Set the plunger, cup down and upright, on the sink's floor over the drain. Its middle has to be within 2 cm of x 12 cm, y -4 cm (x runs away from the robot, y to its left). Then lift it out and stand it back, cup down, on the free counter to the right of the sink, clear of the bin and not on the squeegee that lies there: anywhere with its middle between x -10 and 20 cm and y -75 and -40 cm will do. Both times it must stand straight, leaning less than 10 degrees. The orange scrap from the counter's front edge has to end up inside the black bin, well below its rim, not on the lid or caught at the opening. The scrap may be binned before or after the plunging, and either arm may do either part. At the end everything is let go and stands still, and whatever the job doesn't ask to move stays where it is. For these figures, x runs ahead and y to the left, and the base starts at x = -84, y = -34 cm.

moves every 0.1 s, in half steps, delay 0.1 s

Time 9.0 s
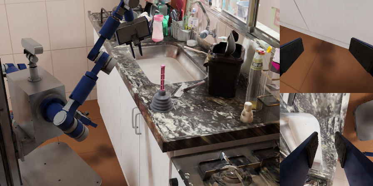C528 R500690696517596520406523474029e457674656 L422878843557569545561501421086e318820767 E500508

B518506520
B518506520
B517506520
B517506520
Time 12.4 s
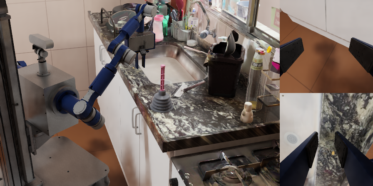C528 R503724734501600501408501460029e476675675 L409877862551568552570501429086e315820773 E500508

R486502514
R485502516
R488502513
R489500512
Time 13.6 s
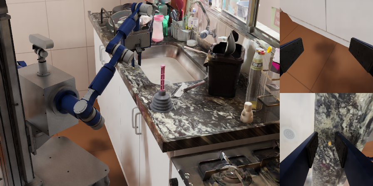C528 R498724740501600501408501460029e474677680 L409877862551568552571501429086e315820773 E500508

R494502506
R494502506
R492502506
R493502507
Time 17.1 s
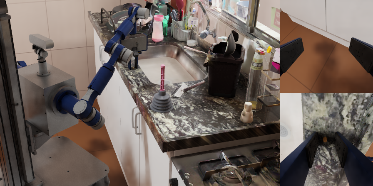C528 R493730744500600501408501460026e473676679 L409877862551568552571501429086e315820773 E500508

R501502501500500500492
R501502501500500500492
R501502501500500500492
R501502501500500500492
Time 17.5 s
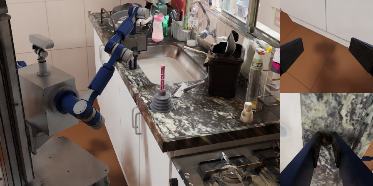C528 R493730744500600501408500460017e473676679 L409877862551568552571501429086e315820773 E500508

R501502501500500500493
R503502500500500500494
R500502500500500500495
R500502500501500499495
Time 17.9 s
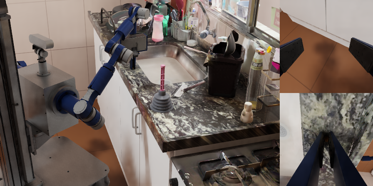C528 R493730744500600501408500460007e473676679 L409877862551568552571501429086e315820773 E500508

R503502500501500499495
R501500501500500500495
hold
hold
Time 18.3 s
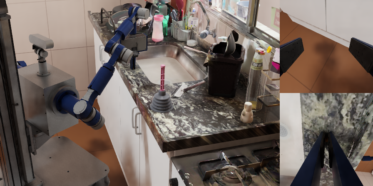C528 R494730744500600502408501461005e472677681 L409877862551568552571501429086e315820773 E500508

R501456499499500499506
R504410498
R525412482497492497500
R547422465494484494500 L500494500
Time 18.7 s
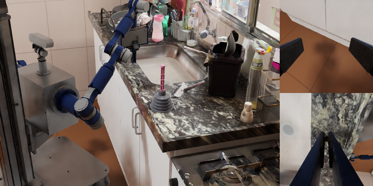C528 R495718743502600501409502459005e472680687 L409878861551569552570501429086e316818773 E500508

R564432456491482492500
R571436452490478490500 L500506497
R575438450489478492500 L500512497
R575440450489480492500 L500514497
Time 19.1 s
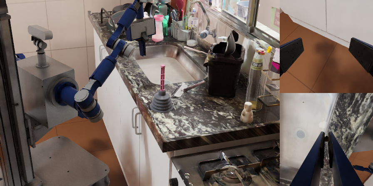C528 R511703731511599495419506442005e476671688 L409875862551568552571502429086e319806772 E500508

R575440450488478489500 L500516497
R574440449488478489500 L501520496
R574438449490478490500 L500520494
R574438449491478489500 L501518493
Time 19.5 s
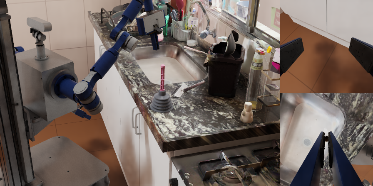C528 R528691721521597490432507427005e480660684 L409875862551568553571502429086e323797772 E500508

R574440449491478489500 L503520494
R574442449491476489500 L501522493
R574442449491478489500 L503518491
R574442449491478489500 L503520491
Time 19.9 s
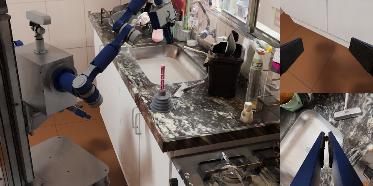C528 R543680711530595488445507417005e484651678 L408875863551568553571502429086e328789772 E500508

R574440449491478489500 L505516491
R573440448493478490500 L505516491
R573442448491478492500 L505514489
R575442448491478489500 L507514487
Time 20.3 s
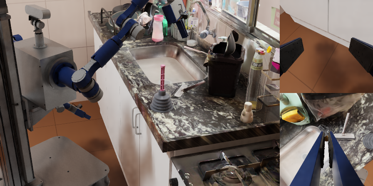C528 R561666698541590488464504407005e489642672 L407876864550568553571503430086e337779774 E500508

R574442449491478489500 L512512484
R574442449493478490500 L512516481
R542466471497490494500 L521508478
R507492493 L528502477497500494500
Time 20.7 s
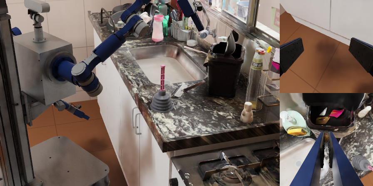C528 R575655688550586489477501403005e493637668 L407875866550568554571504429086e346770779 E500508

L518514476
L512514481
L504516484
L495520479
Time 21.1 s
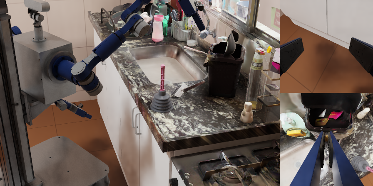C528 R575656688549586489478500402005e493636667 L410875864551567553570502429086e349768779 E500508

Re502506510 L495516482
Re503506511 L497510489
Re496500510 L498506493
Re496498510 L498504496
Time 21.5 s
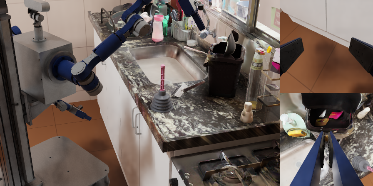C528 R575656689549586489478501403005e494637667 L409877862551568552571501429086e350768780 E500508

Re496500510
Re495500511
Re495500511
Re495500511
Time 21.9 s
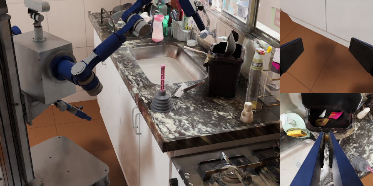C528 R575656689550586489478501403005e494637667 L409877862551569552571501429086e350768780 E500508

Re493498513
Re493498513
R508504497e503500500
R529518489497500497500e507498487
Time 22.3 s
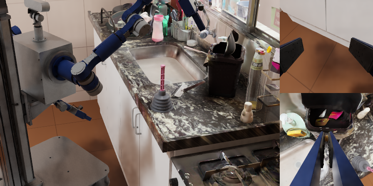C528 R575656689550586489478501403005e494637666 L409877862551569552571501429086e350768780 E500508

R555538480494502497500e512496473
R569564472496502499500e518496461 Le502496504
R570578467499502499500e517494450 L503494503e496504493
R564592465e519500452
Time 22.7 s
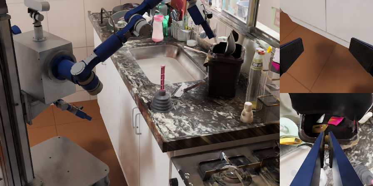C528 R587667684551585486477498403005e497636660 L410877862551568552571501430086e350767781 E500508

R552598469e520504450
R536594474503500503500e518506456
R522582480504500504500e511504466 L501504496e507498504
R510550487e505500477 Le509494505
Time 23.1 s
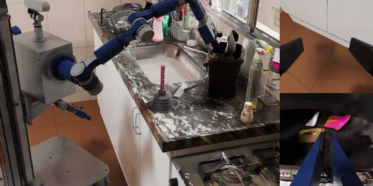C528 R598687678550586487477499403005e500636650 L408877862551569552571501430086e349768780 E500508

R501518496e501498490 L503496503
hold
hold
hold
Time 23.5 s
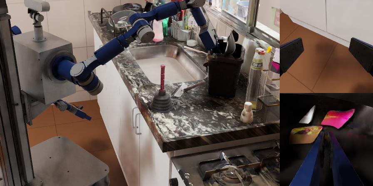C528 R598691677549586488477500403005e501636648 L409877862551568552570502429086e350768780 E500508

hold
hold
R500500500501500501519
R500500500501500501519
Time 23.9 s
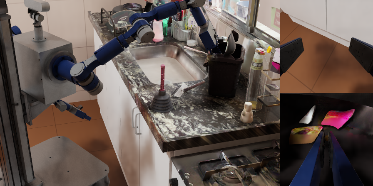C528 R598691677550586488476500403018e501636648 L409877862551569552570502429086e350768780 E500508

R500502500500500500505
hold
hold
hold
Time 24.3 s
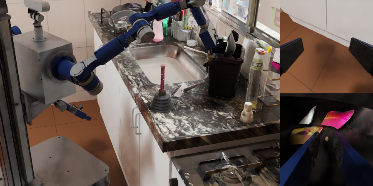C528 R598691677549586488476500403023e501636648 L409877862551569552571502429086e350768780 E500508

R485472505500500500485
R468442508500500500485
R462428511501500499539
R459426511500500500540
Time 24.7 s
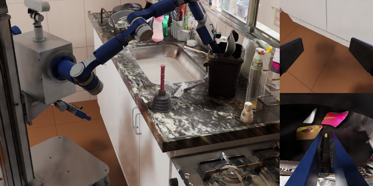C528 R593681678549586488476500403033e498634649 L409877862551569552571502429086e350768780 E500508

R462432511500500500519
R465440511
R480468506
R496494501
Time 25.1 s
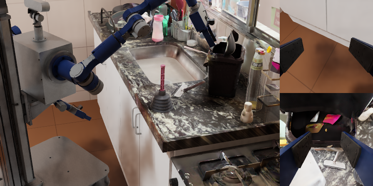C528 R586668680550586488476501403051e495632652 L409877862551569552571502429086e350768780 E500508

hold
hold
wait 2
R497498497e497498497
R489490492e490490487
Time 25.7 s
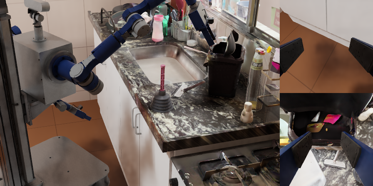C528 R586669680549586488476501403051e494631652 L409877862551569552571502429086e350768780 E500508

R474480484500498500500e478478474
R461472474501496501500e465470458
R450466463501494501500e455464446
R438464455501494501500e445462433
